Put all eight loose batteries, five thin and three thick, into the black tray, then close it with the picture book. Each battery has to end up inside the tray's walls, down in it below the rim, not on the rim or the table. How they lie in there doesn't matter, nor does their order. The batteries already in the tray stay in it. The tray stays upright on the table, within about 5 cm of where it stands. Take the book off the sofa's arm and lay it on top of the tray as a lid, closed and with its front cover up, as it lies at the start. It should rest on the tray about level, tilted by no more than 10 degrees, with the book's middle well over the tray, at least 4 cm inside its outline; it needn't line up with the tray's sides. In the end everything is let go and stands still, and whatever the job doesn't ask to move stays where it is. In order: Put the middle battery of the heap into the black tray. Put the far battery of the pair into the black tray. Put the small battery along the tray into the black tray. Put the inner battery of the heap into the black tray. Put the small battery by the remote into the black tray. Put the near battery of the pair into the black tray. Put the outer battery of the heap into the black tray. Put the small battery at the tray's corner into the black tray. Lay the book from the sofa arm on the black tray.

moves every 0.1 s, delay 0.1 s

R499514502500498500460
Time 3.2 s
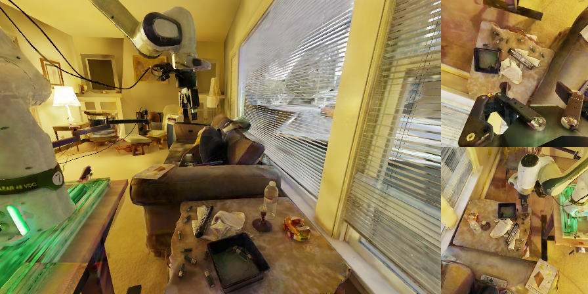C516 R472524413506600497452505588088e377415351

R498528504500495501460
R497541507500493501460
R496549508500491501460
R496552509500490500468
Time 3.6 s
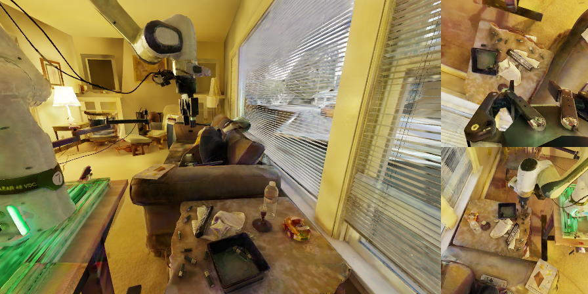C516 R471531414505600498450505586061e380415352

R498540507500492500478
R498539506500492500488
R499540507500491499500
R498544508500490499500
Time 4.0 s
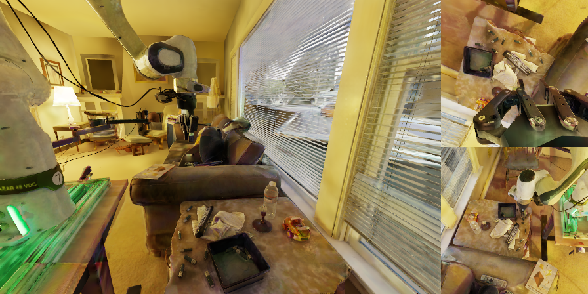C516 R470544416504600498444504583034e389415356

R497537507500491499500
R497539507500491500500
R498541507500491500500
R498545508501490500500
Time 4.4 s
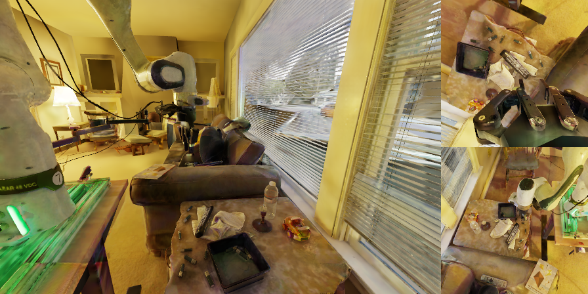C516 R469556418504600498439504579034e397417360

R498538507501492500500
R497540507501492500500
R498541507500492500500
R499545508500492500500
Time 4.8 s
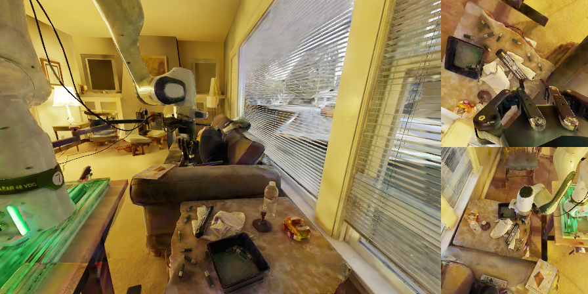C516 R468568420503600499432503573034e407420364

R501537507501494500500
R502540509501495500500
R503542511501494500500
R502546512500493500500
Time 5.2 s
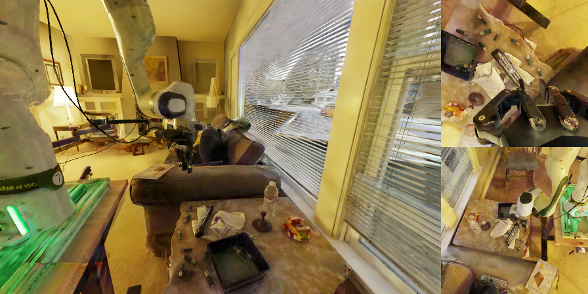C516 R466579421502600499427502568034e417425368

R502538511500495500500
R502541511500495500500
R503543511501494500500
R503547511501493499500
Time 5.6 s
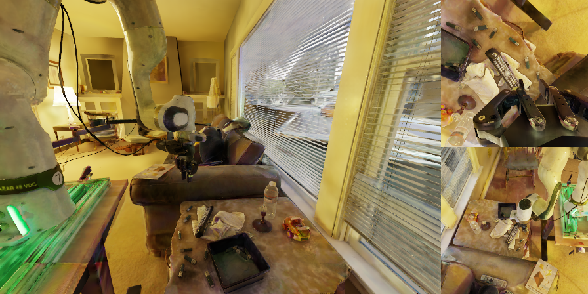C516 R465591423501600499423501563034e425432374

R503539510500494499500
R503541510500494499500
R503543511500494499500
R503547511500494499500
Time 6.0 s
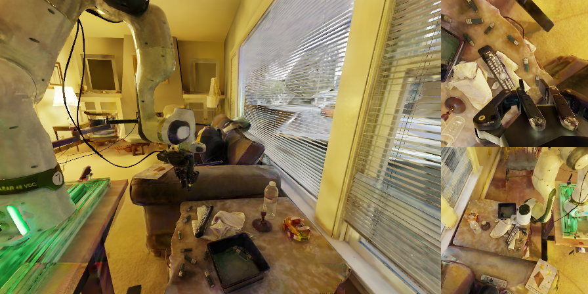C516 R464603424500600499418501558034e432440381

R503539509500495499500
R504541509501495499500
R504538509501495499500
R505537508501495499500
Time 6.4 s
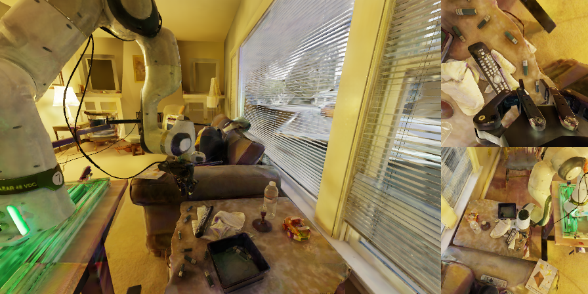C516 R463614426500600499415500553034e437449387

R505533508500495499500
R505529507500495499500
R505519506500496498500
R506515505501496498500
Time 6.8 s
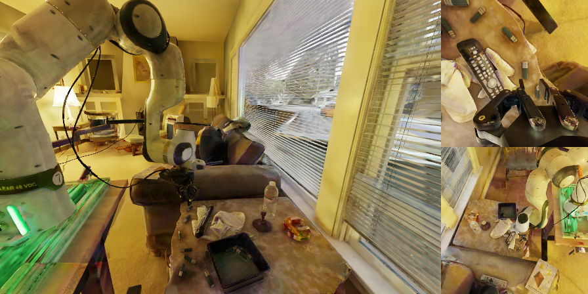C516 R463623428499600499414499551034e440457391

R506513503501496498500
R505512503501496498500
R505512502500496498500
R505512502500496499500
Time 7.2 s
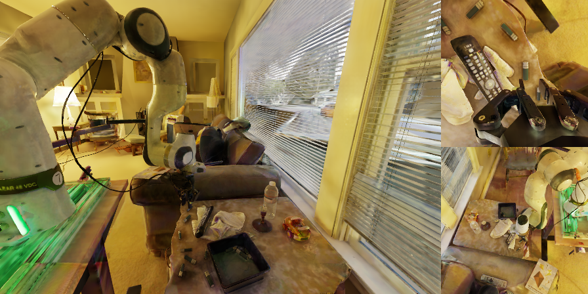C516 R463627428499600500413499550034e441461393

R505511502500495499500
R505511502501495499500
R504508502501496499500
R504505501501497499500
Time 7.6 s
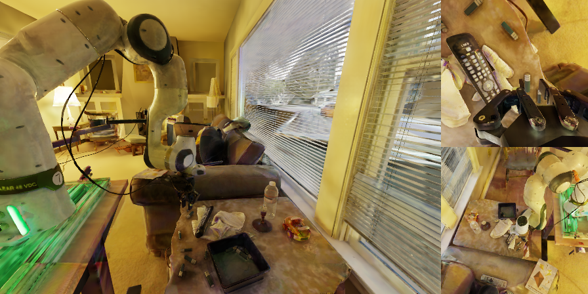C516 R463630429499600499412499548034e442463394

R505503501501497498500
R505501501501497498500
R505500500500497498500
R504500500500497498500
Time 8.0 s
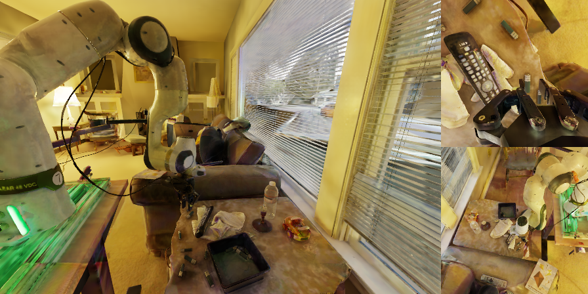C516 R463631429499600500412499548034e442465395

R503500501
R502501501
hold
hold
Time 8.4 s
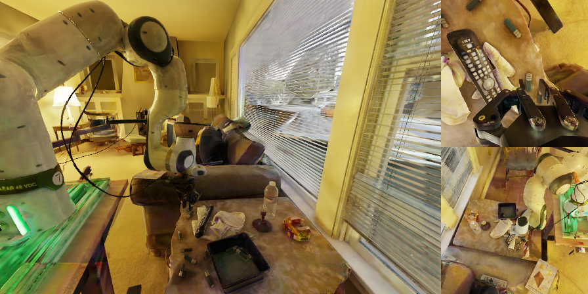C516 R464631429500600500411500546034e441465395

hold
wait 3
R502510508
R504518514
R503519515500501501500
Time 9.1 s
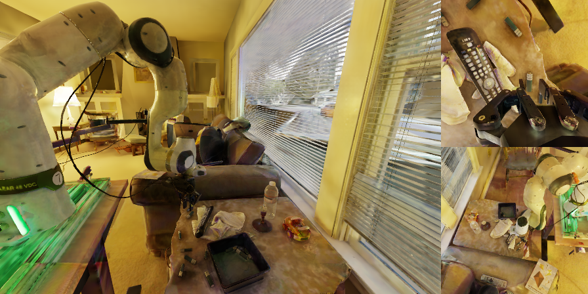C516 R464632430501600500411501545034e441466396

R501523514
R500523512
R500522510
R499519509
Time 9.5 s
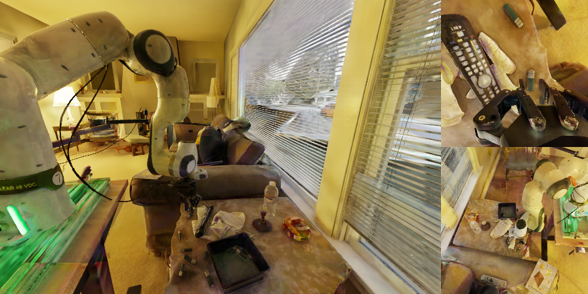C516 R466638433501600501410501544034e443472398

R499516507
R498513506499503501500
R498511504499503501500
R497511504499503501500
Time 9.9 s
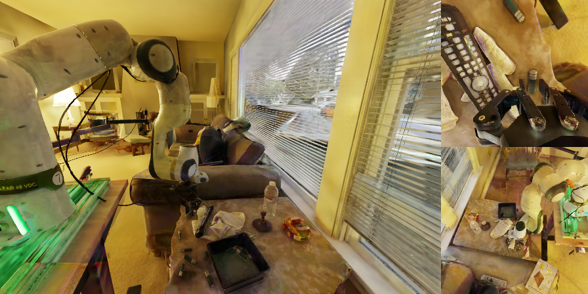C516 R466642434501600500410500544034e443476399

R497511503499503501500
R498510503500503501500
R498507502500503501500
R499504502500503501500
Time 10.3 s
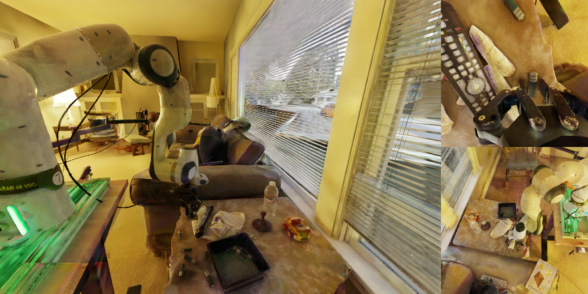C516 R466645434500600500410500544034e444479400

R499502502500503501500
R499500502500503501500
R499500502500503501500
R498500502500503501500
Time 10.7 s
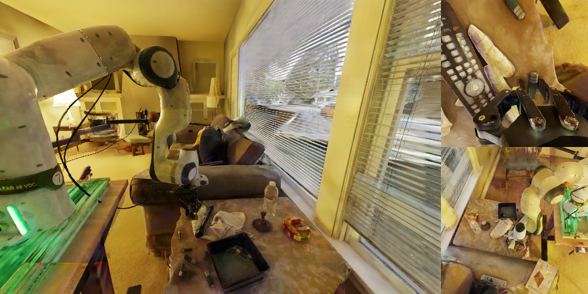C516 R466646434500600500410500544034e444480400

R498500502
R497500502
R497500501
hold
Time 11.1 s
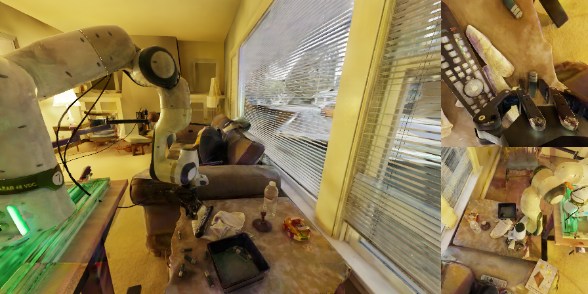C516 R466646435500600501411500546034e444480400

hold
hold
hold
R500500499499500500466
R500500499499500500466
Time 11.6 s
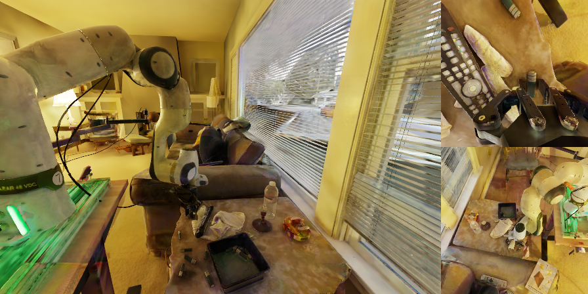C516 R465646435500600501411500546032e444480400

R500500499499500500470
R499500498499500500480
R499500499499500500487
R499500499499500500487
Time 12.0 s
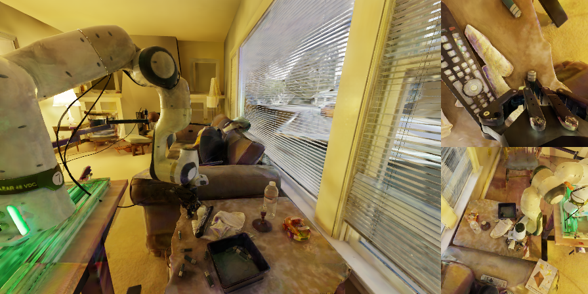C516 R466646435500600500411500546014e444480400

R499500499499500500487
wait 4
R499487499
R499474499
R501453497500499500490
R503432495501497500490
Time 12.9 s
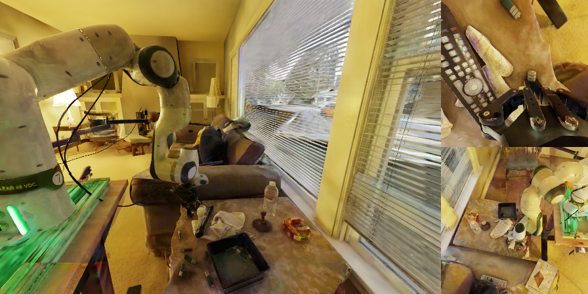C516 R466645435500600499411500546014e443478399

R510432483501496500490
R516440470501495500490
R519452461501495500490
R521468456502495501490
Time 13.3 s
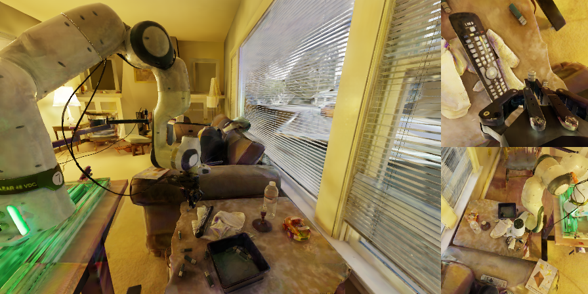C516 R469630432500600498410501544014e443466394

R522480456502495501490
R524486457502495501490
R517489471502496500490
R518490473502496500490
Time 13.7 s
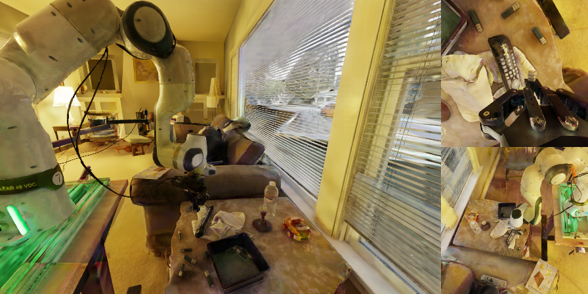C516 R477626418499600498409500541014e447461384

R519489472503495499490
R523489468503495499490
R519489474503496499490
R521489472503496499490
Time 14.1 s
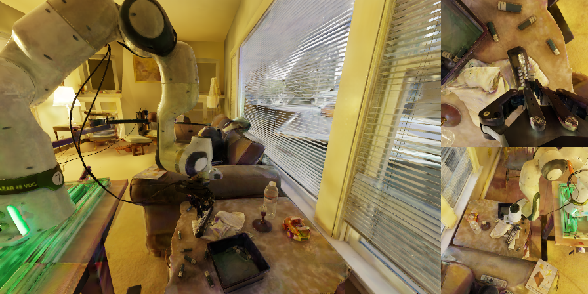C516 R482626409499600498408500539014e450461378

R523489471502495499490
R526489467502495499490
R522489475502496498490
R525490474502496498490
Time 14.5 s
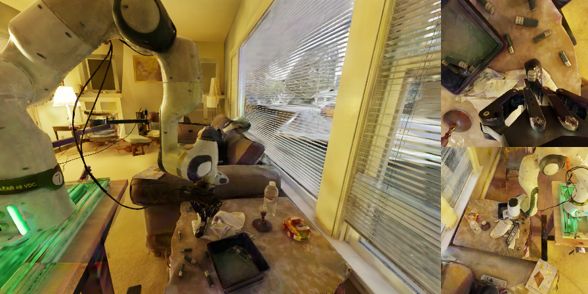C516 R487626399498600498407499537014e453461370

R527491472502495498490
R531491468502494498490
R526492475502495498490
R527493473502496498490
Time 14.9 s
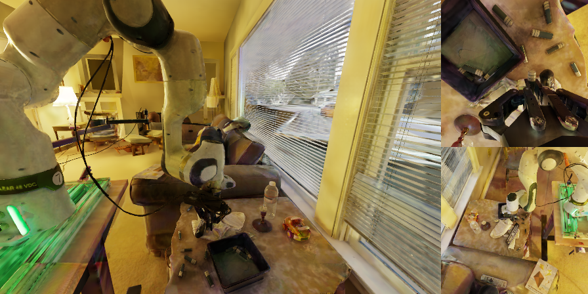C516 R493625390498600498406499534014e455461363

R528494472502496498490
R531495468502495498490
R526496476502496498490
R525508477502495498490
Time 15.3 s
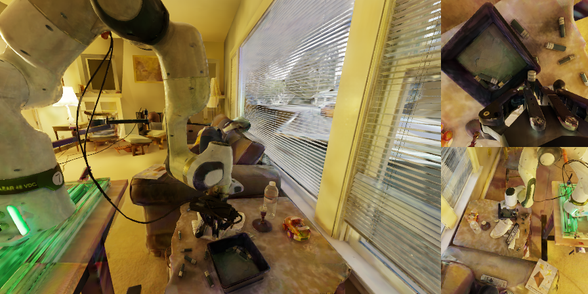C516 R500624381498600498405499532014e456461355

R524519479502494498490
R523526480503494498490
R520522487503495498490
R516523493503497498490
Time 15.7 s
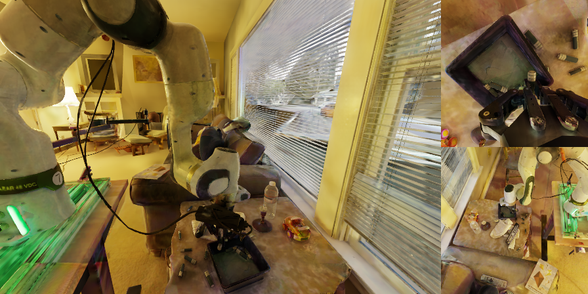C516 R504628373498600498404499529014e458465350

R513522499502497498490
R512522503502497497490
R511520503502497497490
R511517503502497497490
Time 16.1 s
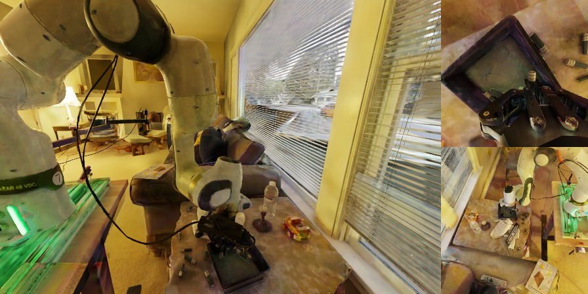C516 R505635372497600498404497528014e461471348

R512514502502498496490
R512512502502498496490
R512511501502498496490
R512511501502498496490
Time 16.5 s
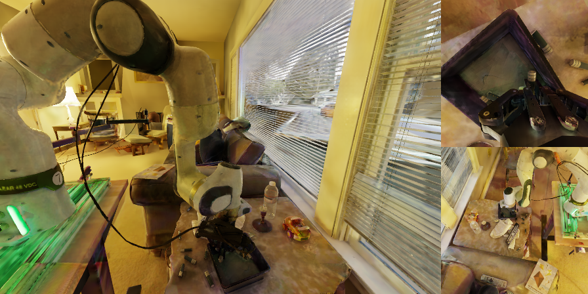C516 R505639372496600499404496528014e462475348

R512511501502498496490
R511508501502498496490
R511505500502497495490
R511502500502497495490
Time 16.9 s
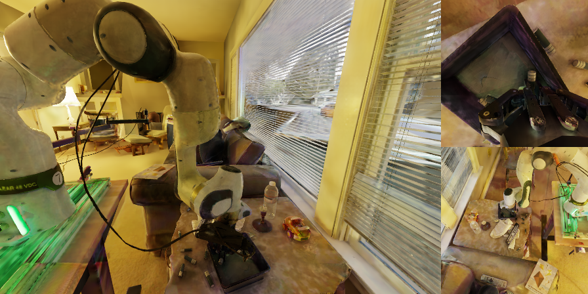C516 R505642372495600499404496528014e462477348

R511500500502497495490
R512500500502498495490
R511500500502498495490
R509500500501498496490
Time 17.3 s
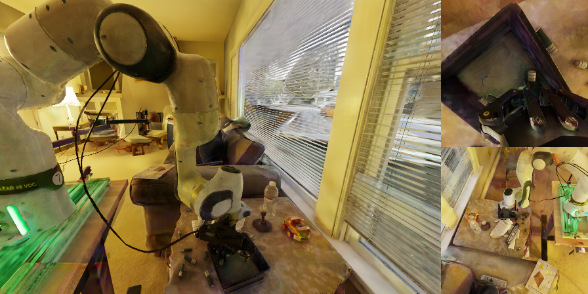C516 R506642372497600499404497527014e463478349

R505501500
R503501501
R501500501
hold
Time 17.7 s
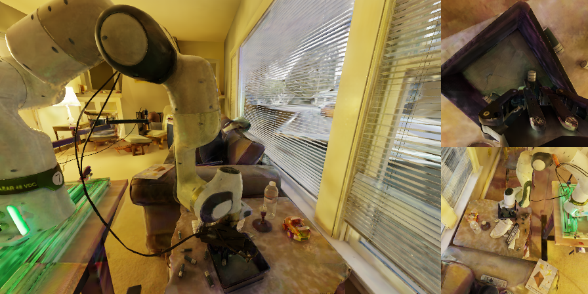C516 R508642372500600500403500525014e463478349

hold
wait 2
R500500500500501500514
R500500500500501500512
R500500500500501500512
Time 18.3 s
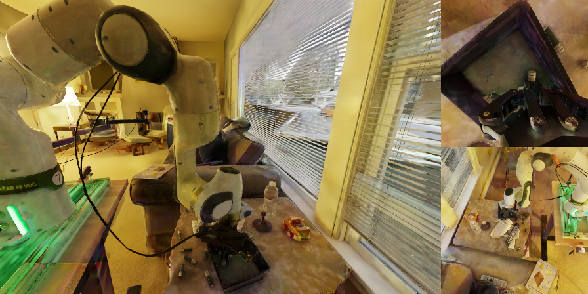C516 R508642372500600500403500525018e463478349

hold
hold
hold
hold
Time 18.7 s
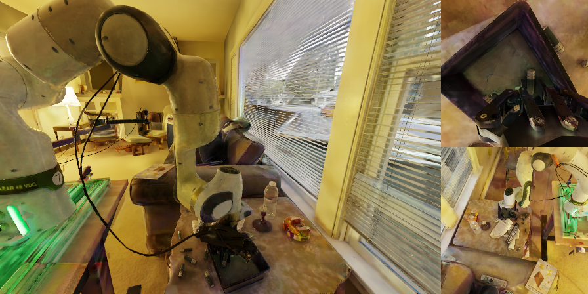C516 R508642372500600500403500526026e463478349

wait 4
R500487500
R500475500
R493458499500498500500
R483443497500496501500
R465450494500494502508
R450461490500493503508
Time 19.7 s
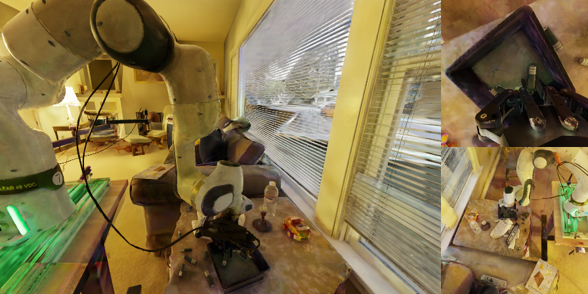C516 R509635372502600500403502524027e461473349

R441475487500493503506
R439484485501493502500
R440488486500493501500
R442489488500493501500
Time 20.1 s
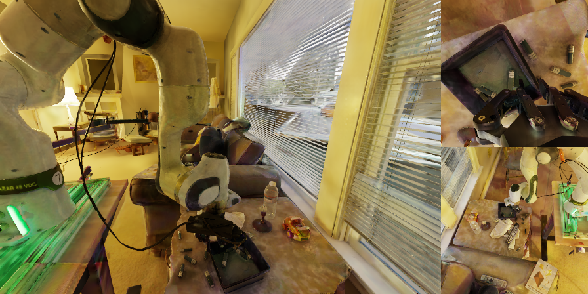C516 R495630369501600501401500516034e458464350

R444488490499493501500
R446488491499493501500
R449489491499494501500
R463489493499496500500
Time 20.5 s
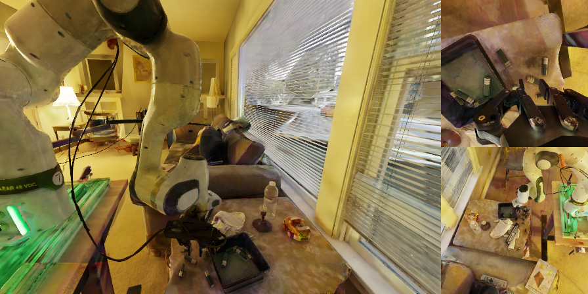C516 R480630366500600501400500509034e457463359

R474500495499497500500
R483509496500498500500
R487517497500498501500
R489520496
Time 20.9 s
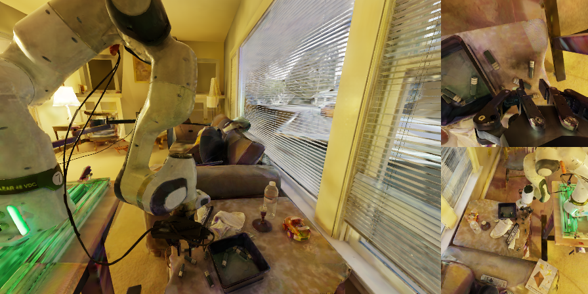C516 R472629365500600500400500504034e455464368

R493517496
R498515497
R501514498
R502513499
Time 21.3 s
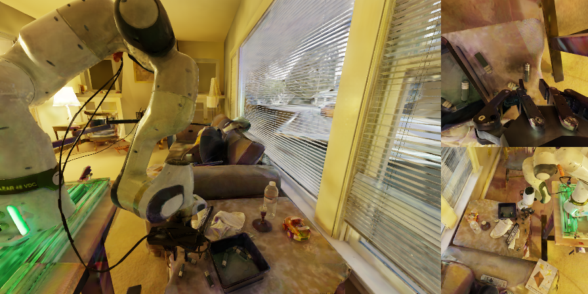C516 R470634364499600501400499504034e456468370

R502513499
R501513499
R500514499
R500511499
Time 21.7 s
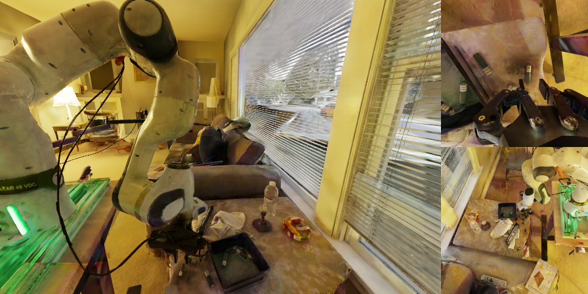C516 R470636365499600501400499504034e457471371

R500508498
R501506498
R501504498
R501503498
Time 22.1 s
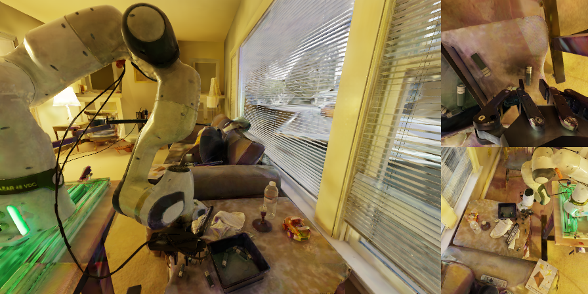C516 R470638365499600500400499505034e458473372

R500502499
hold
hold
hold
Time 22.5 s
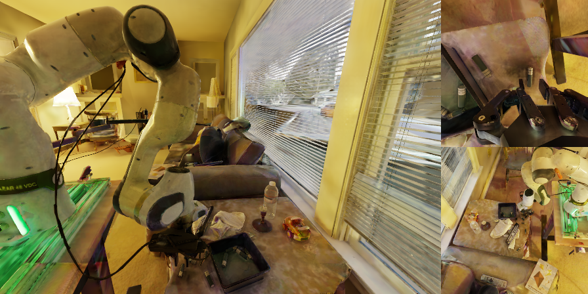C516 R470639364499600500400499504034e458474372

hold
hold
R498505500500502500495
R498509499500503500495
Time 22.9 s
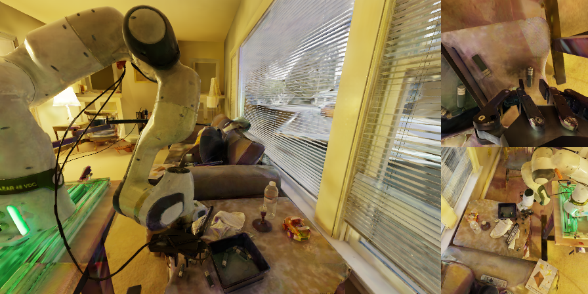C516 R470639364500600500400500504033e458474372

R497512499500504500500
R498512500500503500500
R499512500
R500511501
